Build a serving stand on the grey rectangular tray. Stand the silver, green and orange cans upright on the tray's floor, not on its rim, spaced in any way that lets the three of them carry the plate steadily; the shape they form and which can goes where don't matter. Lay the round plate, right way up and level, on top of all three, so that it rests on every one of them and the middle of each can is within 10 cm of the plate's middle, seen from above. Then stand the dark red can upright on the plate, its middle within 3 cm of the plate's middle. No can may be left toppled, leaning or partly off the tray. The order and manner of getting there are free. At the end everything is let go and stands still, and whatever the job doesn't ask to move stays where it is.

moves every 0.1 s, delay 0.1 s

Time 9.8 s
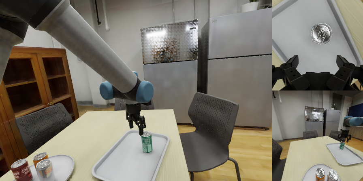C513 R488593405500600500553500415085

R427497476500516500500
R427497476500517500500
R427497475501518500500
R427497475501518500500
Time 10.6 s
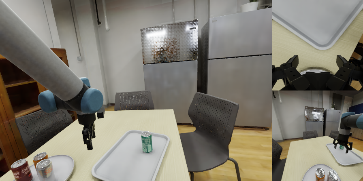C513 R435592387500600499513499401085

R427498475501516500500
R427499475501515500500
R429502476501512500500
R432504477500511500500
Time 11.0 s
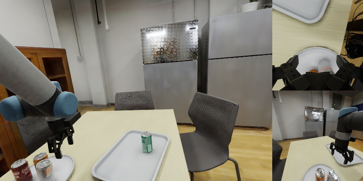C513 R409592378500600500493500400085

R449507483500506500500
R463509488500504500500
R484507494
R492503497
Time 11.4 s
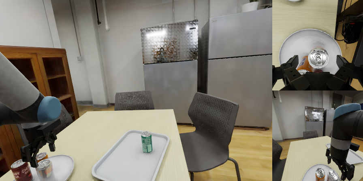C513 R391595372500600499485499401085

hold
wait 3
R498510502
R496521504
R496529503
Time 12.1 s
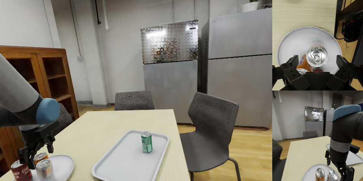C513 R390597372500600499484499401085

R497529501
R499523499
R499518499
R500507499500500500460
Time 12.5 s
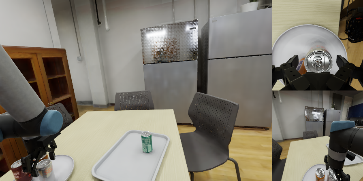C513 R389607373500600500484500401085

R500501499500500500460
R500496499500500500460
R500496500500500500460
R500497500500500500460
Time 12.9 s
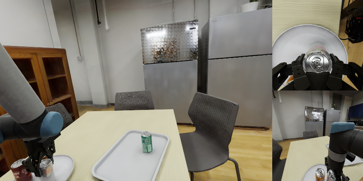C513 R389607372500600500484500401055

R500498501501500500460
R500499501501500500460
hold
hold
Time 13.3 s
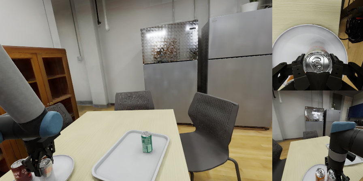C513 R389607372500600500484500401054

hold
R504489501
R508480502
R529475506
R546478510
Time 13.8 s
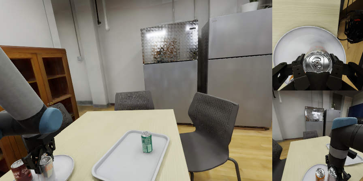C513 R391603373500600500485500401054

R564484514
R568488515
R572494515
R572496515
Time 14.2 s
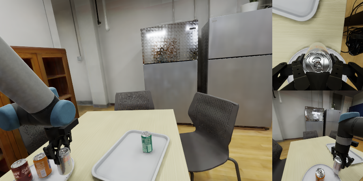C513 R412597377500600500485500401054

R572498515
R572499515
R572500515
R572501514
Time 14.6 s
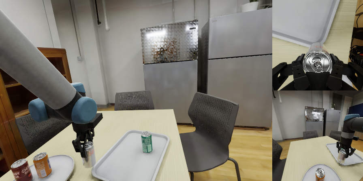C513 R438596382500600500485500401054

R572501514
R572502514
R568504514
R565506513
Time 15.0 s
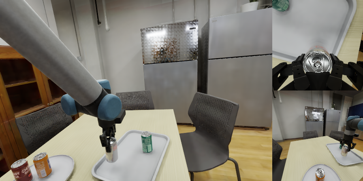C513 R463597387500600500485500401054

R548509509
R535511506
R516509502
R508504502
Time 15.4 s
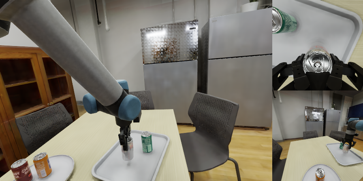C513 R480600390500600500485500401054

hold
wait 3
R501510500
R501519500
R501522499
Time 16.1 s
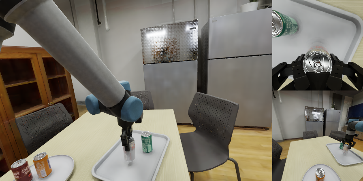C513 R481602391500600500484500401054

R500517499
R499510499499500500531
R499505499499500500531
R499502499500500500531
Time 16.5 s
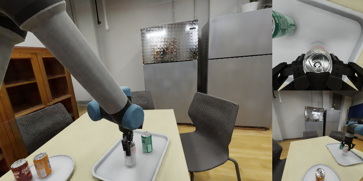C513 R481607391500600500484500401058

R500501499500500500524
R500501499500500500513
hold
hold
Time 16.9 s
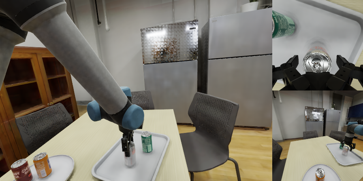C513 R481607391500600500484500401085

hold
R497489499
R495479499
R477467499
R461465499
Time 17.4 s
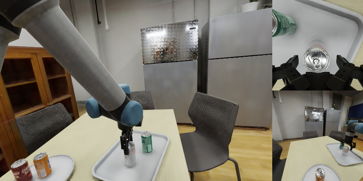C513 R480603390500600500484500401085

R441470498
R434479497
R428488497
R428492497
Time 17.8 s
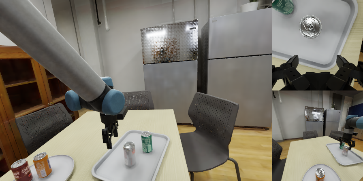C513 R459594389500600500484500401085

R428496496
R427498496
R427498496
R427499497
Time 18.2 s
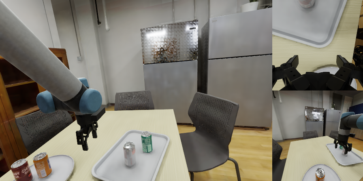C513 R434593388500600500484500401085

R428498497
R427499497
R427499496
R427501496
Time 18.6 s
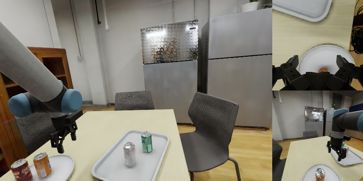C513 R407592387500600500484500401085

R431503497
R435504498
R452507498
R465509499
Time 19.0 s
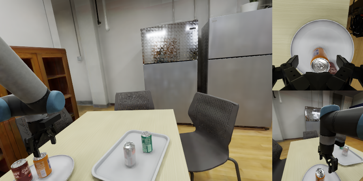C513 R383594385500600500484500401085

R484507500
R493503501
hold
hold
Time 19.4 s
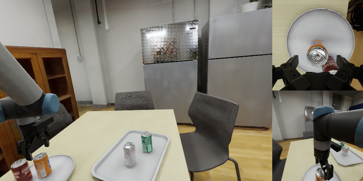C513 R377596385500600500484500401085

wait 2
R500510501
R500520501
R500528500
R500528499
R500523499
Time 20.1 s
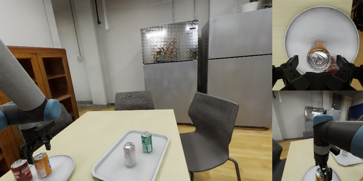C513 R377603385500600500484500401085

R500517499
R500507499500500500460
R500501498499500500460
R500497498499500500460
